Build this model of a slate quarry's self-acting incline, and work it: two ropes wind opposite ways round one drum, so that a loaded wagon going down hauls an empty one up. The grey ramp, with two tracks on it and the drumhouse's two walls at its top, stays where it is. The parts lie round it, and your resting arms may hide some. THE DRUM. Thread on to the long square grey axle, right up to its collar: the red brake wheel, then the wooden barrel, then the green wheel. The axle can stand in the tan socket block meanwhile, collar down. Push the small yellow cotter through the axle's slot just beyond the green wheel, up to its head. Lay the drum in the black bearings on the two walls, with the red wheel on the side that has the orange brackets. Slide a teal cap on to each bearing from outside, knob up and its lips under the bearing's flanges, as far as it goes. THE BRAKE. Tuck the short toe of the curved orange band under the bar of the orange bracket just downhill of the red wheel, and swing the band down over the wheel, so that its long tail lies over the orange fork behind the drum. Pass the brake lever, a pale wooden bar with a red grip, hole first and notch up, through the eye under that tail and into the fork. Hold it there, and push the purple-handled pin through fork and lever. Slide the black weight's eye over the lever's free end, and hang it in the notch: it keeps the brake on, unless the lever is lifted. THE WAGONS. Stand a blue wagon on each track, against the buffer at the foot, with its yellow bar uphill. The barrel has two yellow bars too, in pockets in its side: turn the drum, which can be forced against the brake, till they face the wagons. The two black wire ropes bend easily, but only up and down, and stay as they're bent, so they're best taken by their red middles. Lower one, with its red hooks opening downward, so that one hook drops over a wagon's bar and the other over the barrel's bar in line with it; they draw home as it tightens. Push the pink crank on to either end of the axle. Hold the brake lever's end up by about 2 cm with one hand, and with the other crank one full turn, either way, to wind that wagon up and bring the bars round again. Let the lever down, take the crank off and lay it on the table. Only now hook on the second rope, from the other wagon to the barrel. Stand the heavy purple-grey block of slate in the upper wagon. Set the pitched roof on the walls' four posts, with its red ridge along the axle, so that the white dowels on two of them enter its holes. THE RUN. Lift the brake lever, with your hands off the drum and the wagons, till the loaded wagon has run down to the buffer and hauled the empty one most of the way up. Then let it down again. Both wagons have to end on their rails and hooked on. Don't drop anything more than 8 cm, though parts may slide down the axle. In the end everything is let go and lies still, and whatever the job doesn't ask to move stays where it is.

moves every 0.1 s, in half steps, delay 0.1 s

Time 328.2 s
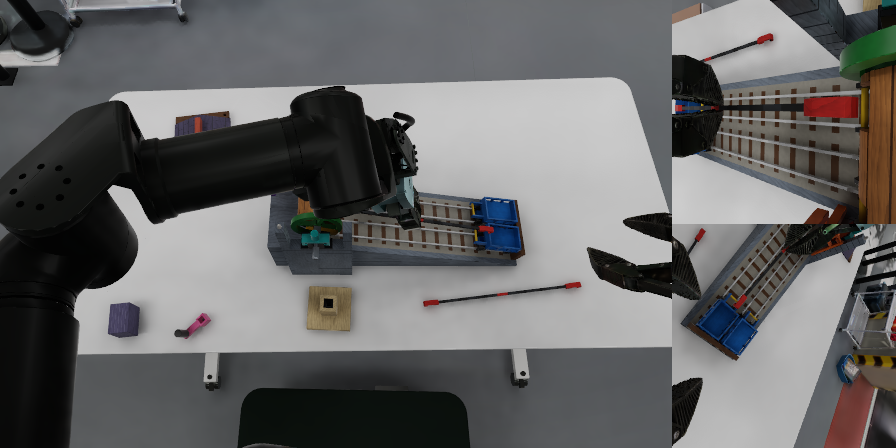C566 R592659315458567561583500556071e629578198 L529679330538592500501500600003e439593292

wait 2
L494514500
L490522501
L490520499
L492516499
L492514499
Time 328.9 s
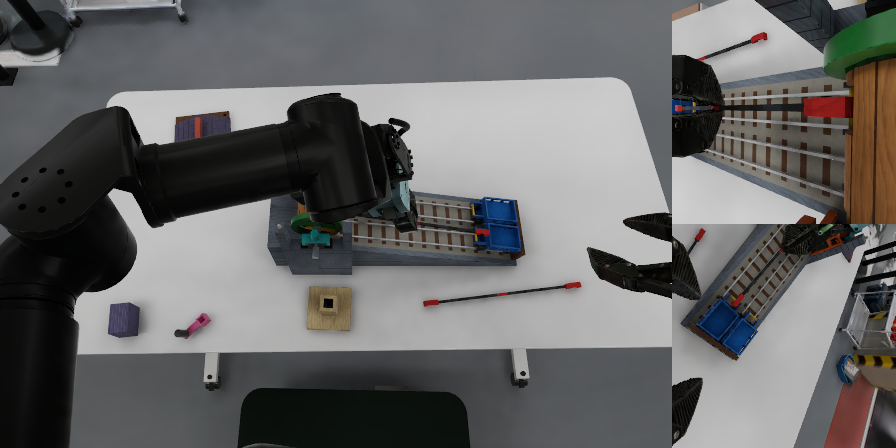C566 R592659315458567561583500556071e629578198 L528682330538592500501500600003e438595292

L494512500
L496512500
L496512502
L494514502
L492514501
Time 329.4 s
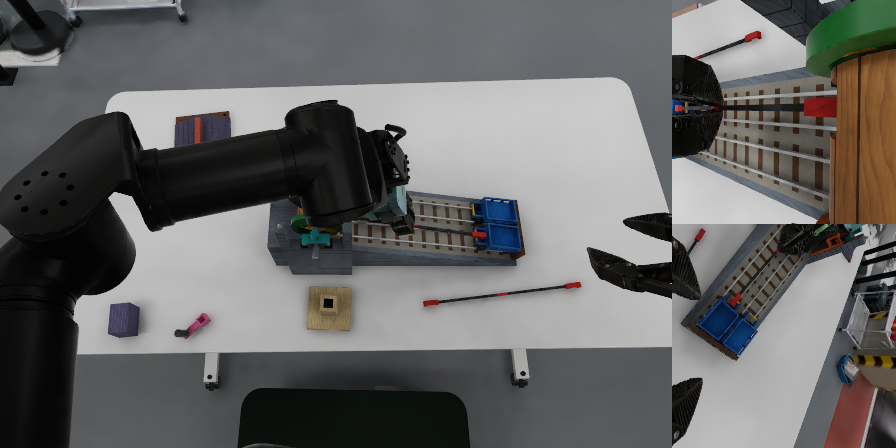C566 R592659315458567561583500556071e629578198 L527685330538592500501500600003e437596291

L494508502
L496504502
hold
hold
L500502502498500500514
L500502502498500500513
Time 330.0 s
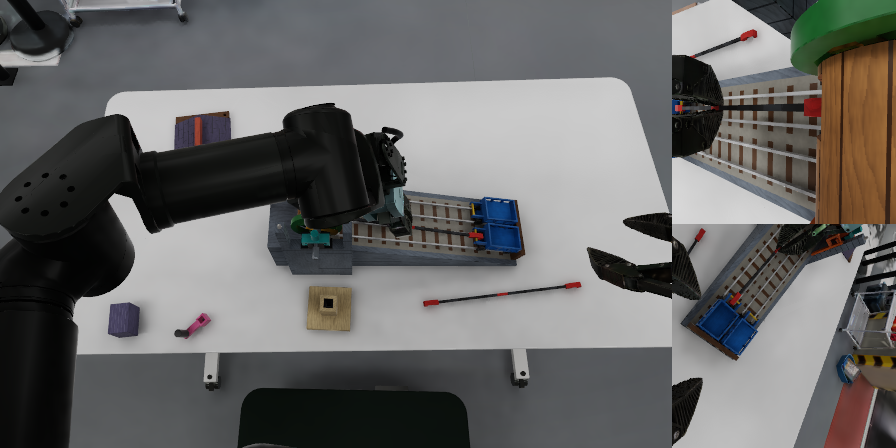C566 R592659315458567561583500556071e629578198 L526686330538592499501500600004e437597291

L500500500500500500511
hold
hold
hold
hold
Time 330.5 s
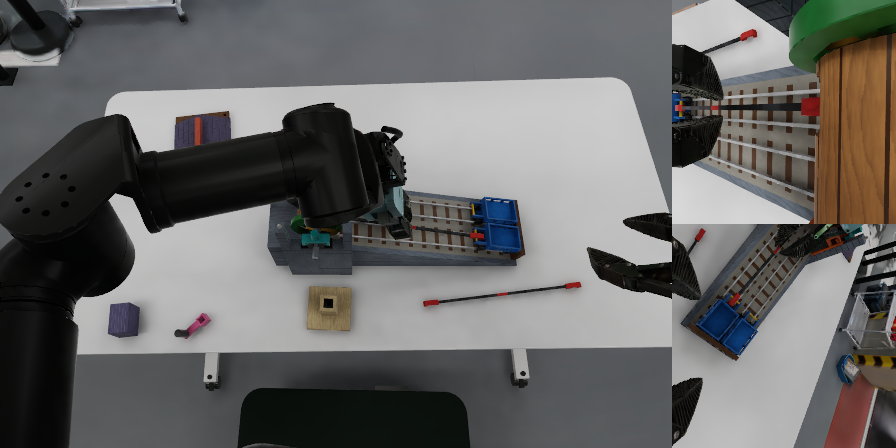C566 R592659315458567561583500556071e629578198 L526686330538592499501500600016e436596291

hold
L490478501
L482456501
L479442507498494496500
L480444505497488492500
L480454505491480487500
L484460505487474483500
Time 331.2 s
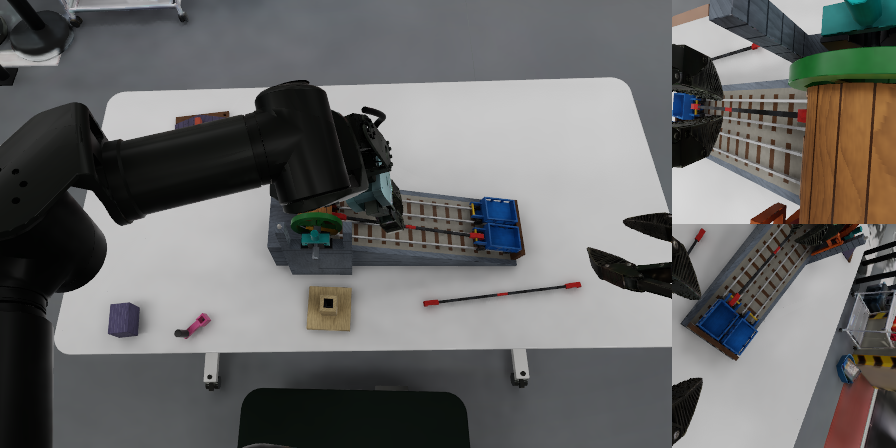C566 R592659315458567561583500556071e629578198 L522676330542591499495504600016e430593291

L482466505485470481500
L480466503483470481500
L476468502483470481500
L476468504483472479500
L472470504483472479520
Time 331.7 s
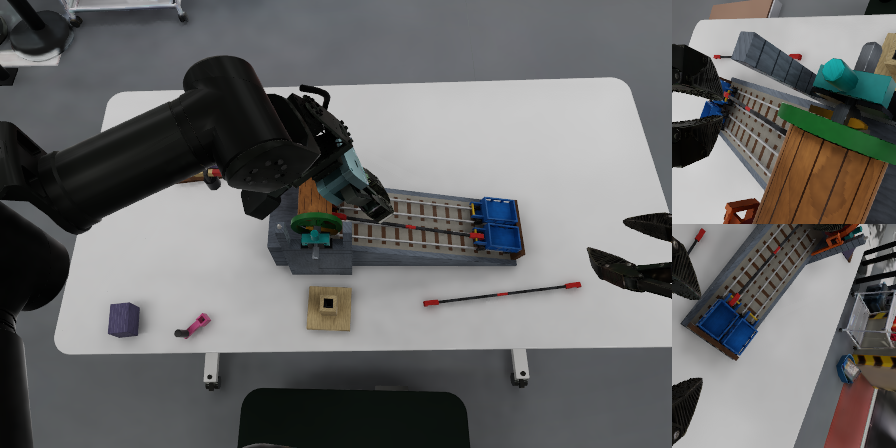C566 R592659315458567561583500556071e629578198 L516667331556583499471521593016e418597287

L470470506483470481520
L468470504483472481515
L466472504483472479506
L464474505483470479500
L462476503483472481500
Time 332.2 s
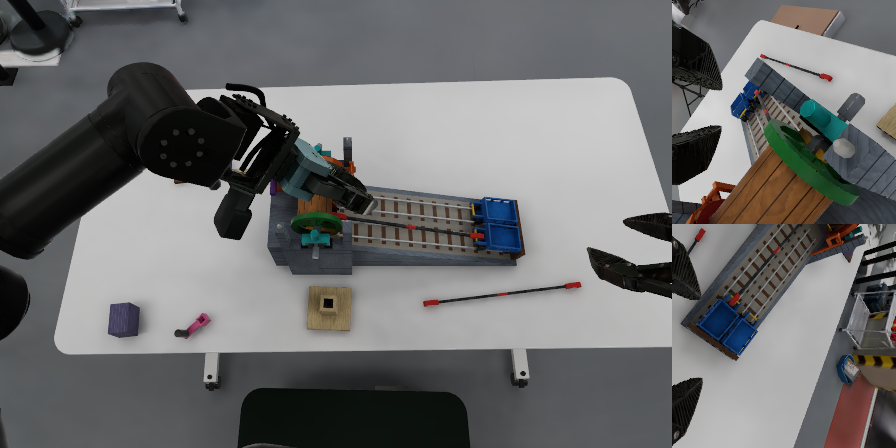C566 R592659315458567561583500556071e629578198 L508660332570571504454541578035e405603279

L460478503483472481500
L458482503481472481500
L454488501481472481500
L454490501481472481500
L452494497479472482500
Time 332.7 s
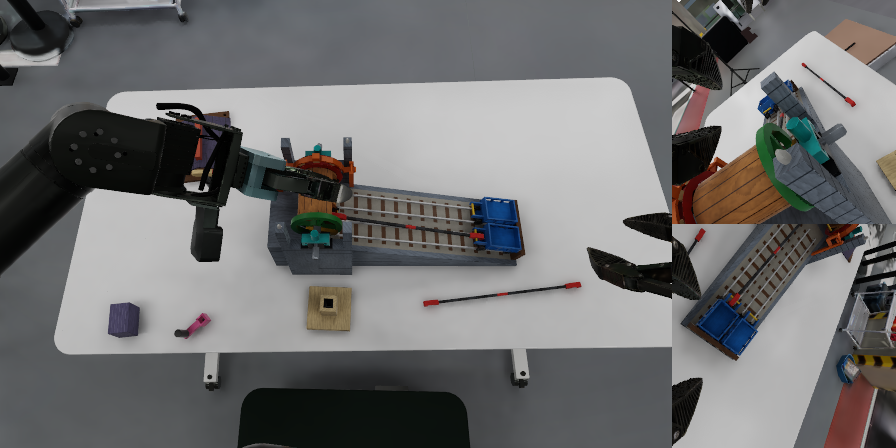C566 R592659315458567561583500556071e629578198 L498654333580559513446562557035e393607268

L450496496479472484500
L450502494479472484500
L450506492479472484500
L449510488477474484500
L449512488477474484500
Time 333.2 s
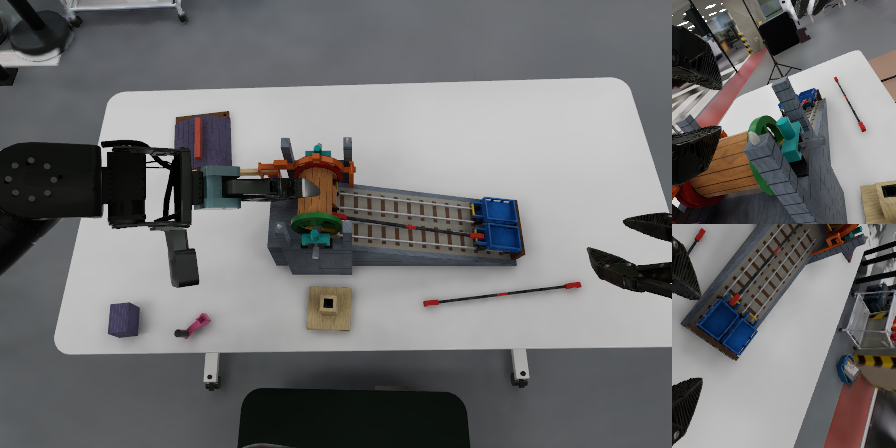C566 R592659315458567561583500556071e629578198 L486654332584549523446579529035e382607255

L449514486477474486500
L451518481475474486500
L449522478475474486500
L450526474473476486500
L450528472473476488500
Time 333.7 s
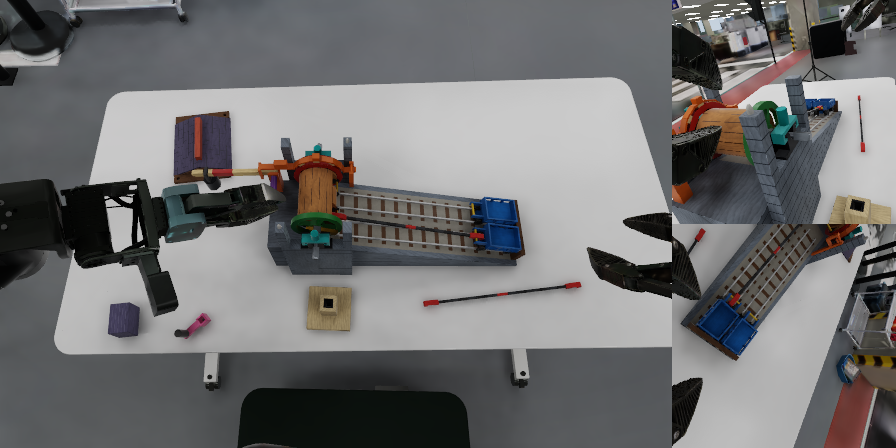C566 R592659315458567561583500556071e629578198 L475656329584543533454589501035e375604243

L450528470473476488500
L450532466471478488500
L448534464471476488500
L450534464471476488500
L451536460471478490500
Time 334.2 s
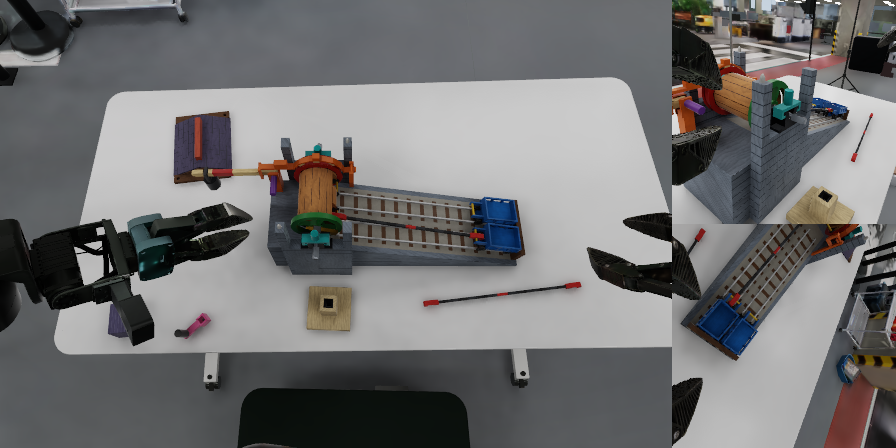C566 R592659315458567561583500556071e629578198 L460663322581542541470590467035e370597232

L453536461471478490500
L453536459471478490500
L455538459471478488500
L455538459471478488500
L455538457469478490500
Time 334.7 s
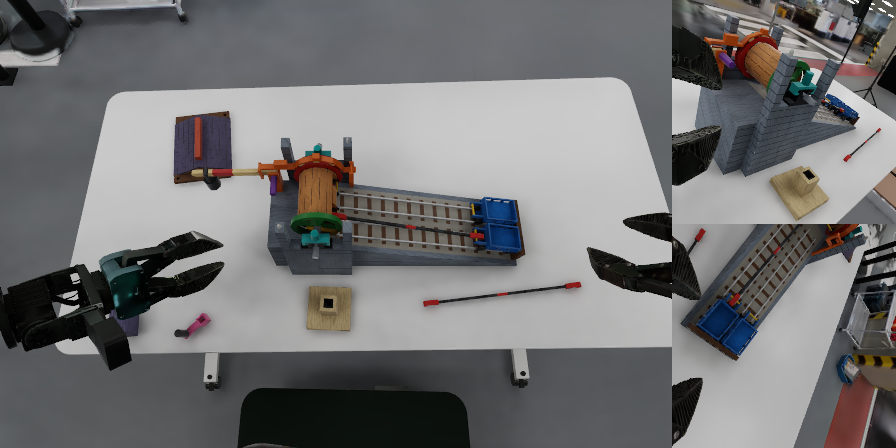C566 R592659315458567561583500556071e629578198 L449671313577544546490580441035e368591225

L453538459469476490500
L457538457471478488500
L461538457471478488500
L461538461471476488500
L463538459471478488500
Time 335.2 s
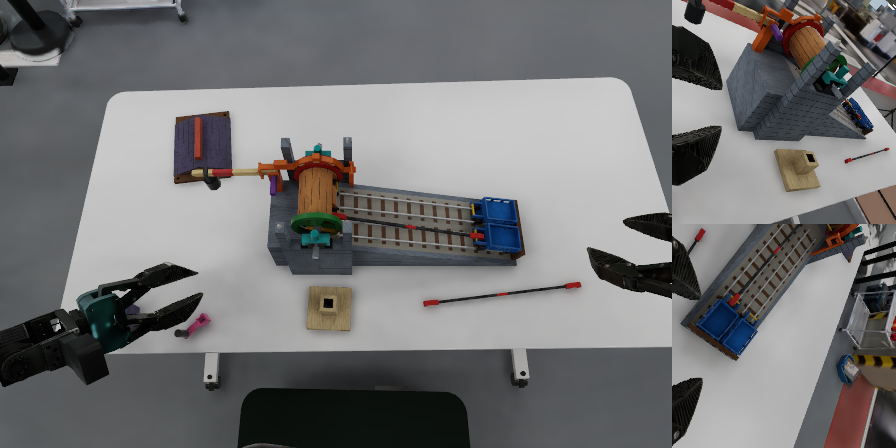C566 R592659315458567561583500556071e629578198 L439679304572548549510563423035e368587221

L465538461471478488500
L465538463471478488500
L470538464471478486500
L472538466471476486500
L478536470473476486500
